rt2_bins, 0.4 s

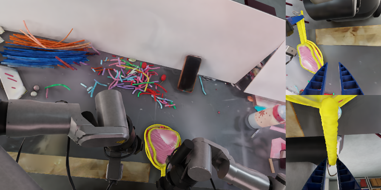R 70 -118 36, -42 2 -91, -4 -100 -1, 20. L 212 69 133, -13 -36 -92, 2 93 -36, 24. Camera 105 243 865, 40 -27 -88, 7 -95 32

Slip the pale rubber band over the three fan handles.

0 146 126 129 128 128 128 255 128 128 128 128 128 128 194
